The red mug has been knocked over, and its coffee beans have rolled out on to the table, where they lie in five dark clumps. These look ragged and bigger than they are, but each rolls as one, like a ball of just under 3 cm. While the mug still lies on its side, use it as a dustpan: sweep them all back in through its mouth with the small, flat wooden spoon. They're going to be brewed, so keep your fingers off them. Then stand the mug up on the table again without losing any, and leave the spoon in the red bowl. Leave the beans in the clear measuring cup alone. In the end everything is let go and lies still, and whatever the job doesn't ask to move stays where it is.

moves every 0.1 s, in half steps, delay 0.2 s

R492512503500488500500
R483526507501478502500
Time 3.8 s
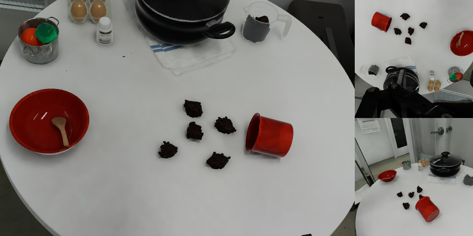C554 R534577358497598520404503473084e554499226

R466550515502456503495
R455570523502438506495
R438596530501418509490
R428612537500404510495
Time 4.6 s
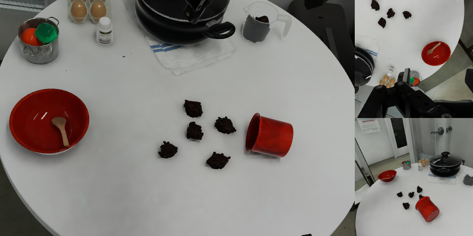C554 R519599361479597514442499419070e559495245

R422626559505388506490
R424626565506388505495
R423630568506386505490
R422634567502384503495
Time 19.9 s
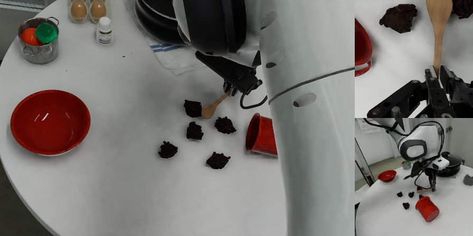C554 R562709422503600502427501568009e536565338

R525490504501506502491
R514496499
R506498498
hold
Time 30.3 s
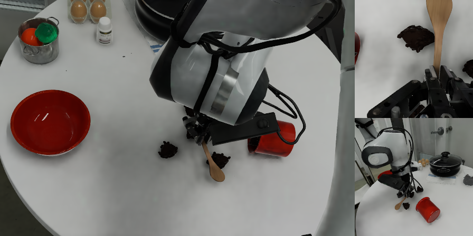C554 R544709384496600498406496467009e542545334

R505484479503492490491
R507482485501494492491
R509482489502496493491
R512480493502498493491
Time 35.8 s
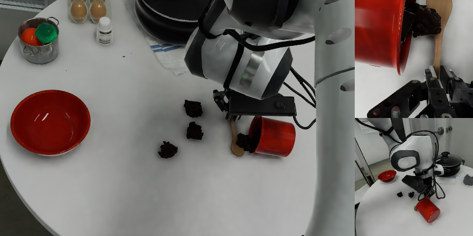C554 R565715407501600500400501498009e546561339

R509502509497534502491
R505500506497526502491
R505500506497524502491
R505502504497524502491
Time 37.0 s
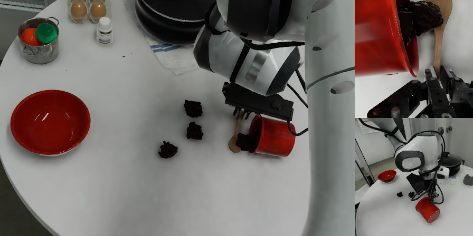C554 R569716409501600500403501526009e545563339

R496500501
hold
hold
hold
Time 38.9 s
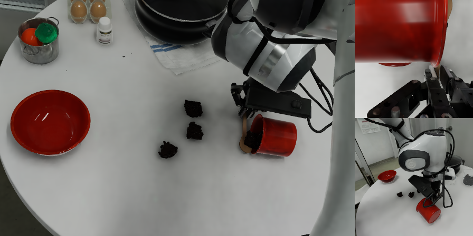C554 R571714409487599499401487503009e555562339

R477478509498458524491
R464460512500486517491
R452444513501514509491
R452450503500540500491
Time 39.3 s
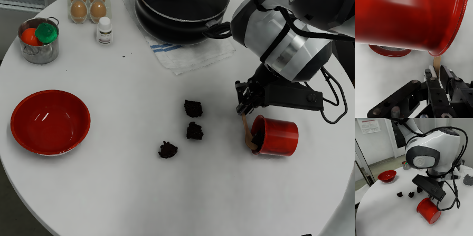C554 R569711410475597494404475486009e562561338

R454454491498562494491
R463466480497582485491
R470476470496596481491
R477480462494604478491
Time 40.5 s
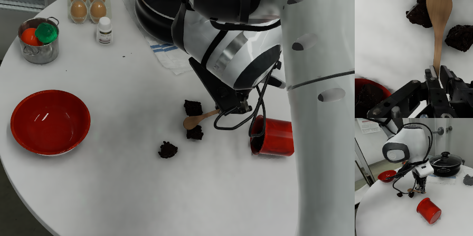C554 R555707406496600504462494592009e532554336

R503506473490558493491
R507508480494536495491
R509506486498522497491
R507502490499512498491
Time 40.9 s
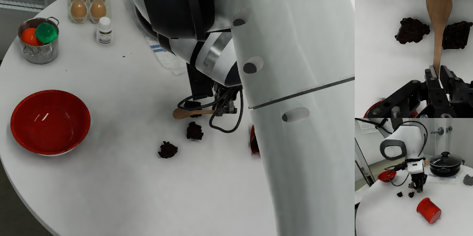C554 R553707403500600500492500600009e524555334

R507500492499508498491
R505498494499508498491
R504498495499506498491
R502500493
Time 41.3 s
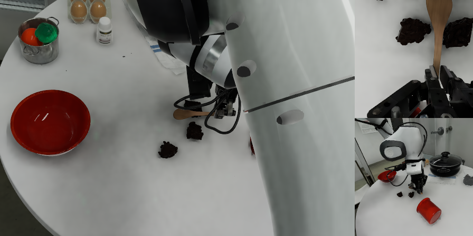C554 R554707403500600500495500600009e523555334

R502500493
R502500493
R501500494
R501498494
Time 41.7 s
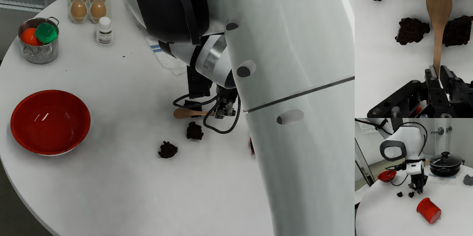C554 R554707402501600500497500600009e523555334

R499498496
hold
hold
hold
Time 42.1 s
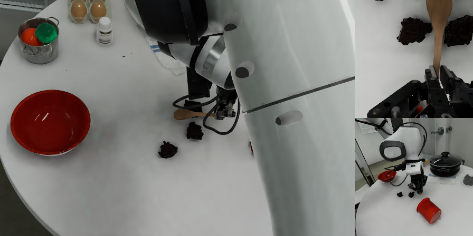C554 R554707402501600500497500600009e523555333

hold
R498504507500492500491
R492510513500482500491
R492530513500484500491
R492552513501488502491
R495554514501482502491
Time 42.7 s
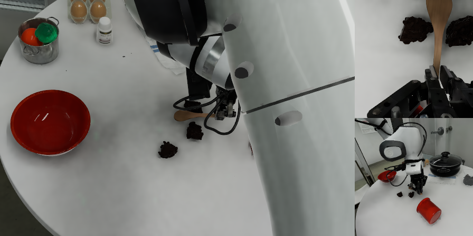C554 R554708402502600499493501600009e523556334

R499548516502476503491
R501530522504462502491
R502514526505454504491
R501506529505448504491
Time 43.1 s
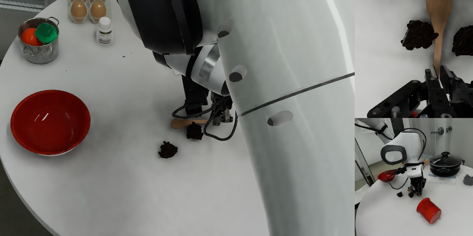C554 R553713401502600497484503599009e523560334

R498504528505446504491
R497504527505444504491
R495504524505444504491
R494504522505444504491
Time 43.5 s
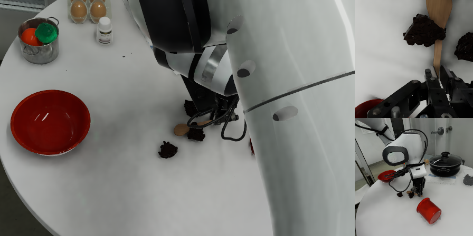C554 R553714402503600497461504592009e525560335

R494502522506444505491
R496500522506444505491
R498498521506444505491
R500496520506444505491
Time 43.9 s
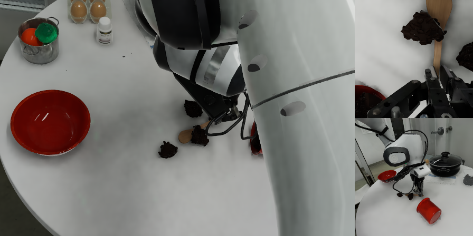C554 R553715403503600498438504578009e528561336

R500494520505444506491
R504492519504444505491
R510492520505444504491
R522492523506446505491
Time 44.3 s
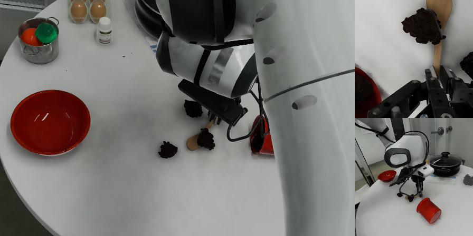C554 R554715404503600497419504559009e532561337

R532492524506446505491
R542496524506454505491
R544500523506464505491
R538502525506472505491
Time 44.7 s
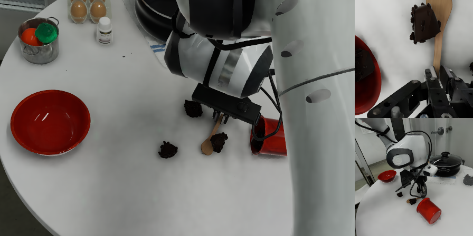C554 R559715404503600498407503537009e537561338

R525502524506480505491
R516502523506484505491
R514504522505486504491
R513504521505488504491
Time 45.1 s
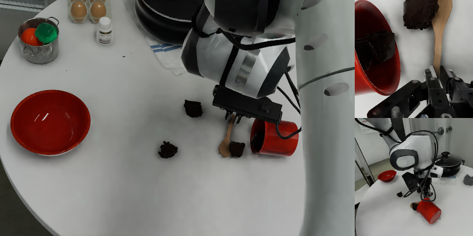C554 R565715405502600498404502528009e542561338

R514506519505488504491
R516506518505490504491
R517506520505490504491
R513508518505492504491
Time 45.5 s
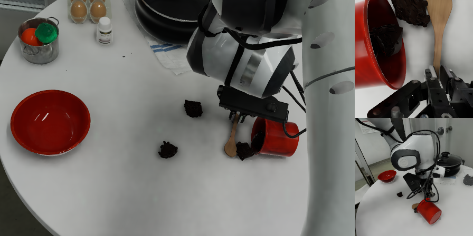C554 R567715405502600498403502524009e544561339

R506508518505492504491
R501508519505494504491
R499508518505494504491
R499508518505494504491
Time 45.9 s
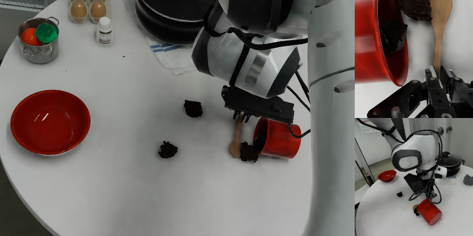C554 R569715405502600498403502523009e545561339

R499508518505494504491
R502508516504496502491
R502506513
R501504509
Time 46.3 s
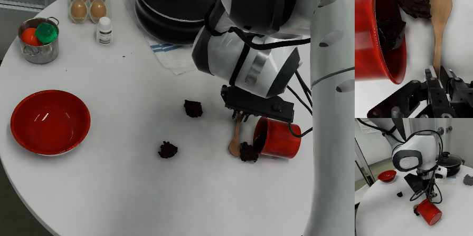C554 R568715407500600499402501522009e546561339

R498502504
hold
hold
hold
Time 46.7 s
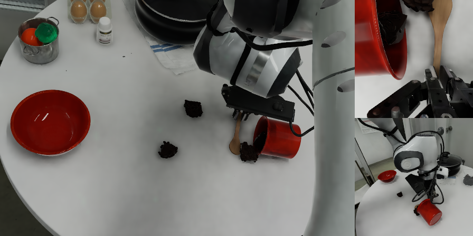C554 R569716408500600500402500521009e547562339

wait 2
R485488489500496500491
R467478482500494500491
R458474469500478500491
R454470457500466500491
R457470447497456500491
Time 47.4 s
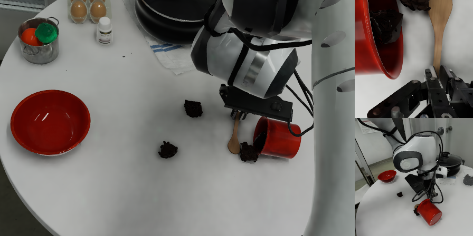C554 R566716408500600501401500517009e546562339

R462470441497452500491
R465472442497450500491
R465472442497448500491
R472476441497448502491
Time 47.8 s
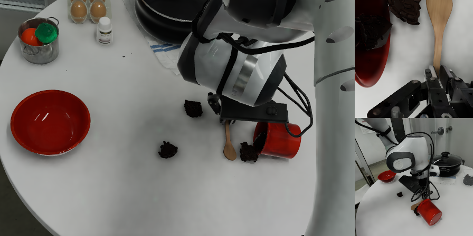C554 R559716402501600502400501494009e545559338

R479478441497446502491
R490482443497450502491
R496484444497452502491
R511490465496466501491
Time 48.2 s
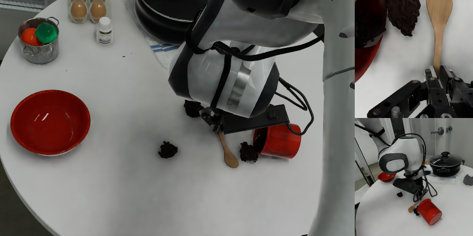C554 R555716397501600502406501467009e546556338

R524498482496480501491
R528498504496494501491
R529498519496502501491
R525498531496514501491
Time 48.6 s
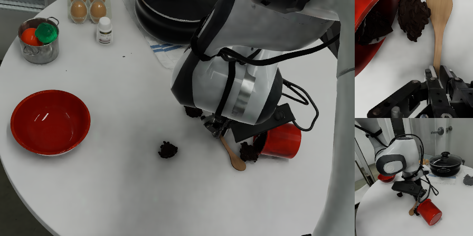C554 R557716395500600502411501455009e549555338

R524498540496522501491
R525500541496534501491
R524500540494544502491
R527502537494550502491
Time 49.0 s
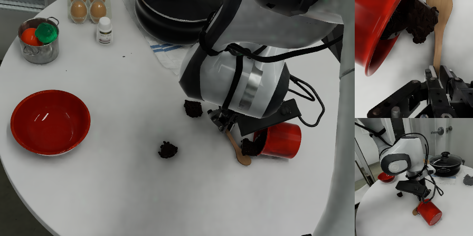C554 R560715400500600503408501461009e550557338

R528502534496554501491
R526502528496556501491
R524502522496556501491
R515502514496544501491
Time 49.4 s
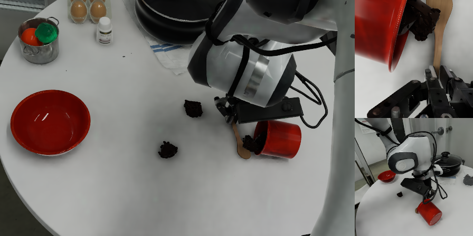C554 R565715405500600503401500484009e550559338

R514502509496540501491
R514500505496538501491
R515500504496538501491
R510500503494530502491
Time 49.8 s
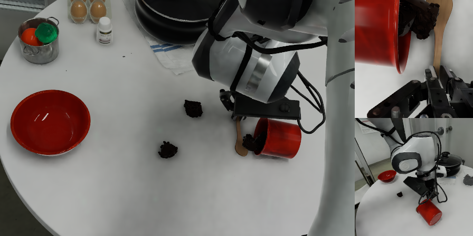C554 R568716408500600503400500504009e549561339

R510500500494530502491
R510500500496532501491
R510500500496530501491
R506500498496522501491
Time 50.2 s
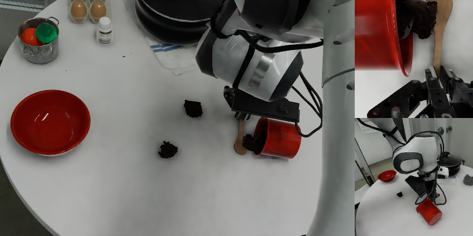C554 R571716408500600503401500517009e549562339

R500500497496514501491
R498500497494510502491
R496500498494508502491
R496500498494508502491
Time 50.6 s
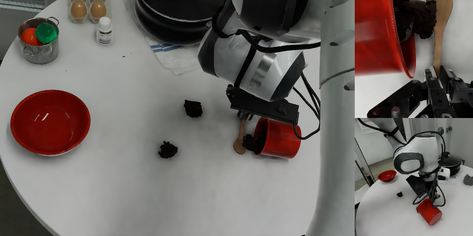C554 R572716408501600503403500523009e549562339

R496500498496508501491
R496500498496506501491
hold
hold
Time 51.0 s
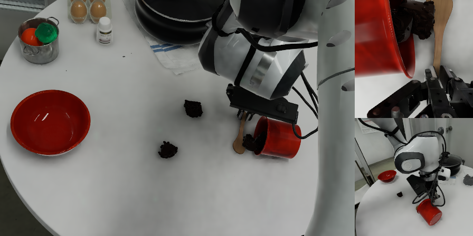C554 R571716408500600501403500525009e548563339

hold
hold
hold
R513498498
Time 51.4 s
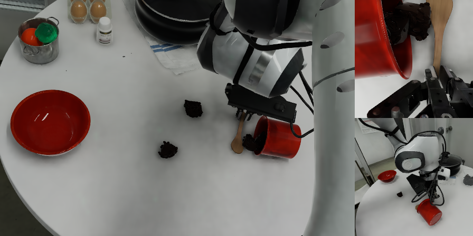C554 R571716408500600500404500526009e547563339

R523496498500498500491
R526486498500492500491
R526478498501486502491
R517474500500476507491
R510470500502470513491
R498466501502462523491
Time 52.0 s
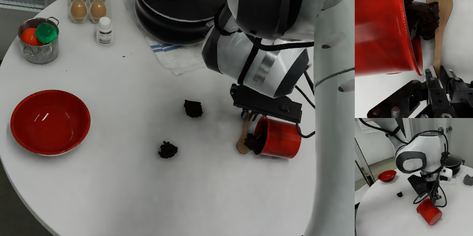C554 R575716408501600500403501524009e550563339

R490464503502456530491
R486466505499452533491
R486470508498448531491
R485474511500446530491
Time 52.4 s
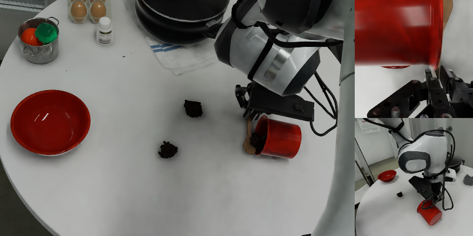C554 R574714408489599499401490507009e557562338

R484480512500446527491
R469464512504474519491
R458450513504502512491
R443446500510492507491
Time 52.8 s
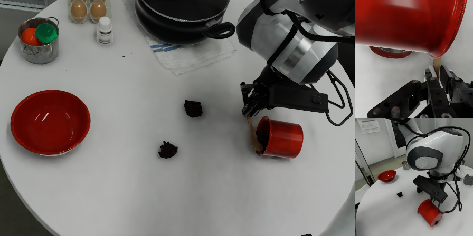C554 R572711409476597494404476488009e565561337

R431440483515474507491
R424442464524444505491
R427446447531420505491
R427448434535402507491
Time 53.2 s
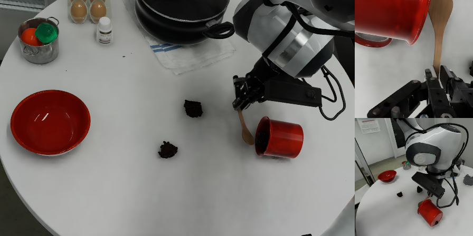C554 R563708409473596496406472479009e566558336

R431450429536394506491
R447448427537390513491
R461446427535390517491
R475446429534390522491
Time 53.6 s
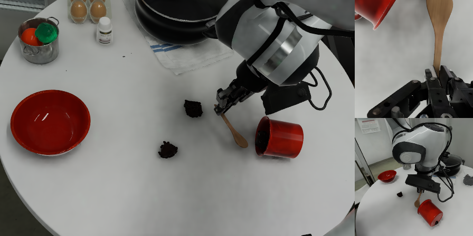C554 R551705401469595496429474435009e570552334

R484448430530390525491
R486450436528400524491
R486452443524408522491
R489466458519430516491
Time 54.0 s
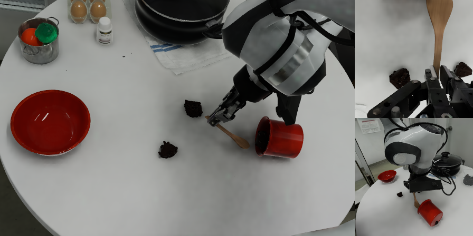C554 R548702391460591490474478406009e580549329

R495478469515446511491
R503496480512464506491
R511510487510476503491
R515516494508484501491
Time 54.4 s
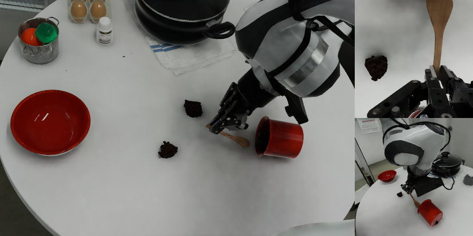C554 R548700386457589484500483402009e585550327

R520518497508486501491
R518510504508488501491e521514492
R510502507508488501491
R504494509508490501491
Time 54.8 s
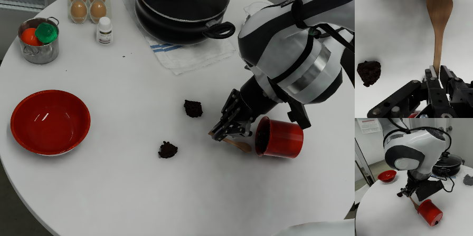C554 R551704384457589483503483402009e587551327

R498490511508490501491
R494488512508490501491
R494486512508490501491
R494488509506492501491
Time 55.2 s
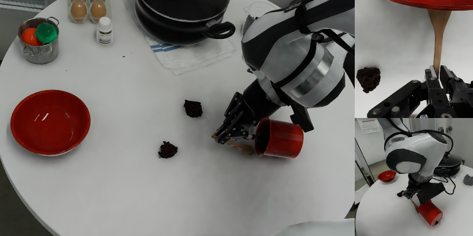C554 R552704384457589483504483401009e588552327

R499492506504494502491
R501496502
hold
hold
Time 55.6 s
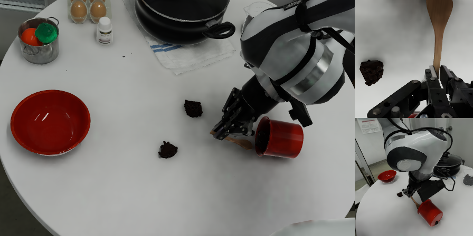C554 R551703386457589484508486401009e588552326

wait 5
R508496494499498498491
R517494490499494498491
R527494490499492498491
R537492490500494500491
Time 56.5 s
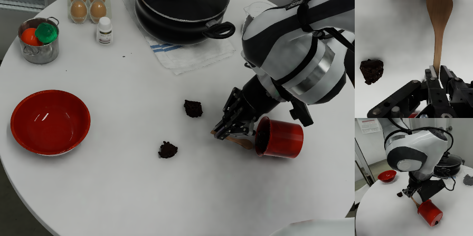C554 R551703385457589484509486401009e589552326

R544494495
R546494499
R542496507
R537496513
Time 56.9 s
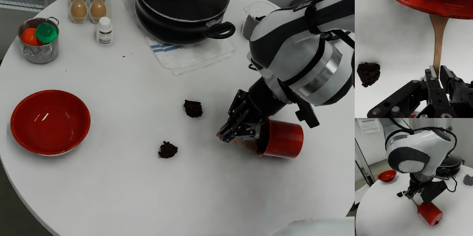C554 R556703384456588483511486402009e591552325

R531496522
R527496527
R526492528
R524490527
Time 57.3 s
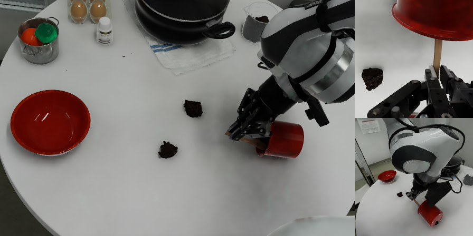C554 R560702386456588483511486402009e592552324

R525488521
R529486516
R533484511
R536482506
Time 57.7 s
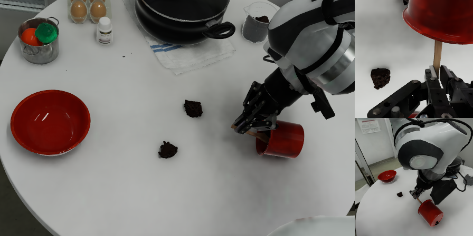C554 R562700389457588483511486402009e592552324

R536478501
R532472499
R517466500
R503460500
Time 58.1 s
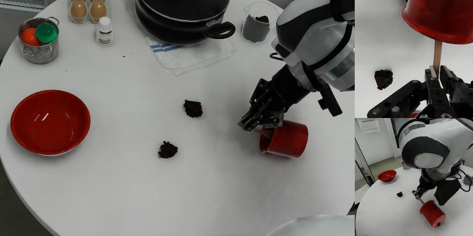C554 R566698390456588483511486402009e593552323

R468456496506504498491
R436454490510510497491
R411454483516518498491
R397452478518526497491
